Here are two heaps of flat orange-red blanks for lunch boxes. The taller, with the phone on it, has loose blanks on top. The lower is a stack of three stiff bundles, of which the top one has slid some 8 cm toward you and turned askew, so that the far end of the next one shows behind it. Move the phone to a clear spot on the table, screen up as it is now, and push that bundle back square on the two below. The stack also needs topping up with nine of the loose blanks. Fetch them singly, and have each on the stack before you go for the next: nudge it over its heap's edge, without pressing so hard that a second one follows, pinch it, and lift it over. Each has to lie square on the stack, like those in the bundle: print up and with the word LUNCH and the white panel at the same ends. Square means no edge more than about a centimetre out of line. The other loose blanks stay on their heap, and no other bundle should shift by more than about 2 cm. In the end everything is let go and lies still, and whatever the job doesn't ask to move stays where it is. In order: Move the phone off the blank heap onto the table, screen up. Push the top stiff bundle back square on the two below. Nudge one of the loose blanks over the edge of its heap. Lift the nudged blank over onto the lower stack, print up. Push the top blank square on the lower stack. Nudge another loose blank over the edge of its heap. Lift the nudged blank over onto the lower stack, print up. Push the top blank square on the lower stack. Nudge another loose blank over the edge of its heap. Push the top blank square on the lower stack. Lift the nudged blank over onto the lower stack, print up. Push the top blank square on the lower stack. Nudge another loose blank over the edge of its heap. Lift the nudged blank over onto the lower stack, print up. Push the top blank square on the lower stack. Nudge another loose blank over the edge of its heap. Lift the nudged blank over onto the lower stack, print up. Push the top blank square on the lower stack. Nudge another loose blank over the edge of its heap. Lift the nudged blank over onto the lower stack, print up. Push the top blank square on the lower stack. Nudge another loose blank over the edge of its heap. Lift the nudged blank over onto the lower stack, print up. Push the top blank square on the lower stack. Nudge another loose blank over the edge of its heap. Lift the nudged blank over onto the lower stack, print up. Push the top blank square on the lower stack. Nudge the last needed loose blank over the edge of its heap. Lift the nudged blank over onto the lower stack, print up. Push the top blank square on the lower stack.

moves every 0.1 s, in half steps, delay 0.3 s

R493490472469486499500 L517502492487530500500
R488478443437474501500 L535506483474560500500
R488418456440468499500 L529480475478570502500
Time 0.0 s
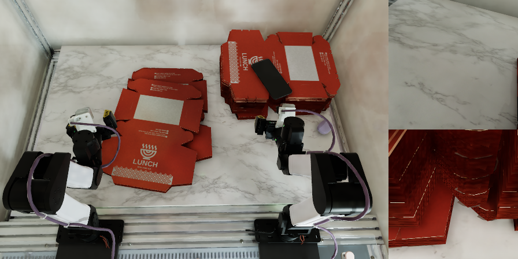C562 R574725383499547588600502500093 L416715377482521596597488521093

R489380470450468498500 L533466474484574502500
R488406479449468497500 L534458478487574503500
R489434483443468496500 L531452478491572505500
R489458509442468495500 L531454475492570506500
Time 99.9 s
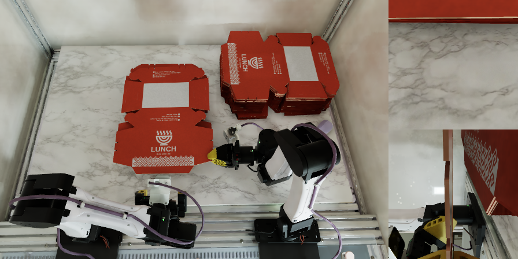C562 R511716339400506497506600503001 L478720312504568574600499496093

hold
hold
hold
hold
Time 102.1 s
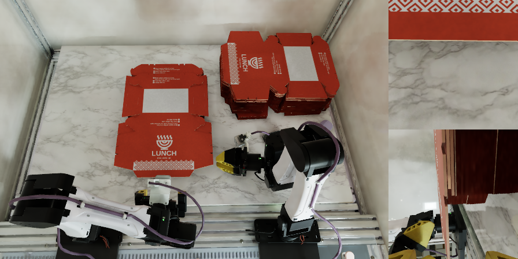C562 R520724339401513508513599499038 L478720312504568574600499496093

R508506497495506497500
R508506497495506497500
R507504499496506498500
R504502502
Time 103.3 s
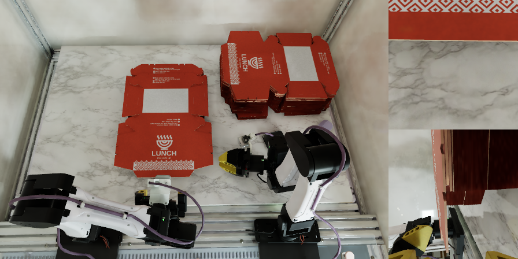C562 R521724339402514512514599499038 L478720312504568574600499496093

hold
hold
R518514516486522486507 L507524512478506497500
R538526536475546471507 L516546523453514496500
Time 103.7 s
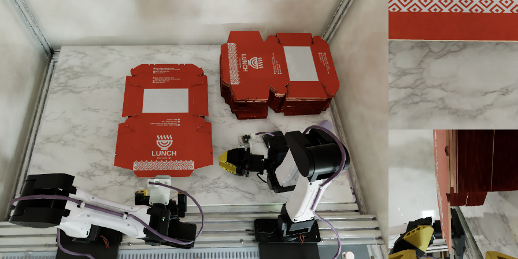C562 R521724339402514512514599499038 L478720312504568574600499496093

R551518549476560466511 L508550539446512497500
R556514552477562465508 L503548543450514498500
R552512553477560467511 L507536538467516500500
R551506554475560469508 L503528539481514502500
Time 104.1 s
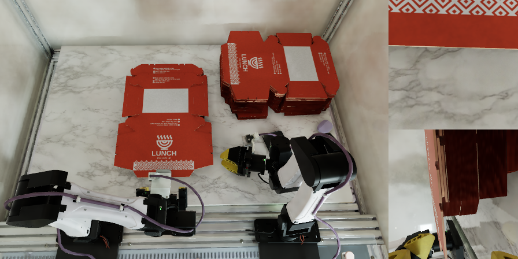C562 R524724342405520523519598493046 L479723316504575566600496498093

R551500554475560471511 L506520536490512500500
R550490557478560472508 L505516539496510501500
R550484557479560476510 L506512543497508500500
R552482556479562476507 L509508547500506500500
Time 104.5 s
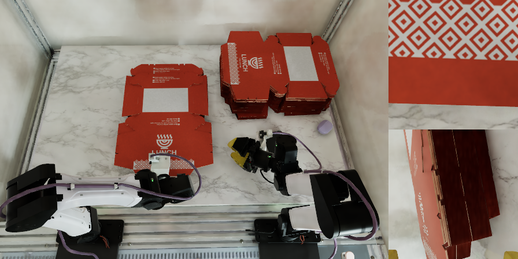C562 R532722351420534549529594482060 L478726325504584553600496499093

R550490560475562479509 L508508537498506501500
R547494562474562480506 L508506527500506503500
R546492565474562483507 L513504513498506501500
R545492564474564483505 L515502509
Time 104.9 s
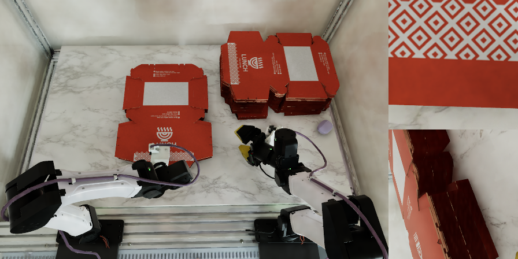C562 R538720359440547565532588465072 L476727332503585553600497498093

R545490561472562484507 L515502506
R543486558473562485505 L514502504
R543486555473562488507 L514502504
R540488550473560488505 L512502503
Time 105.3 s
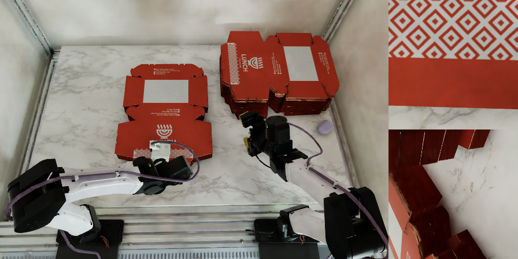C562 R543719368461558571527581449080 L476727334502585553600499497093

R536484553475554491506 L511502504
R533480555478548492500 L508502504
R528480555485534494500 L505500503
R522482551493522495500 L504498502
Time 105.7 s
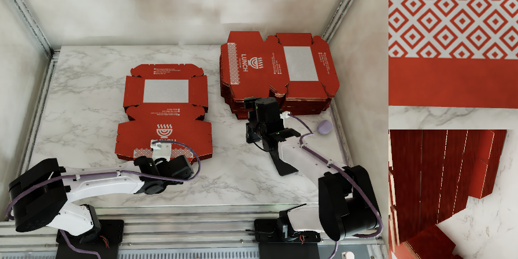C562 R549717380487570570512572431090 L477727334503585552600499496093

R521490537496512495500 L504498502
R522490528496508495500 L502498503
R518488519498506494500
R510484513499504496500
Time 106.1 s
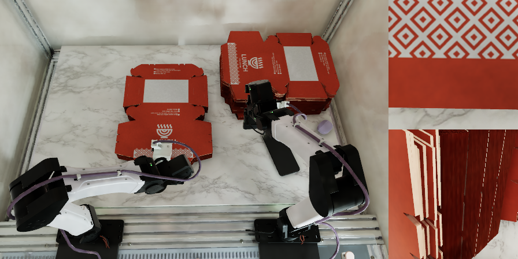C562 R550715389497574568502568427092 L477728334504586552600498496093

R507486505
R505486503
R505486503
R505486503
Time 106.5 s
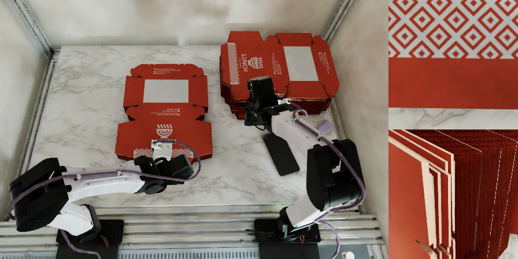C562 R552716392498574567501567426092 L477728334504586552600498496093

R505488503
R506494501
R504500499
hold
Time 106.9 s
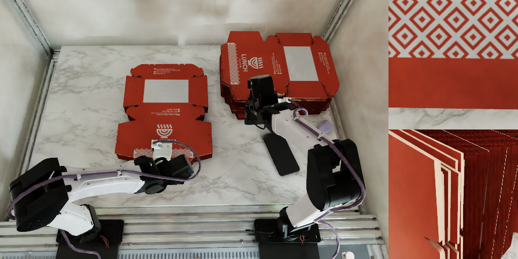C562 R552714393499574567501567426092 L477728334504586552600498496093

hold
hold
hold
R496500514503498500500 L490498480504498502500
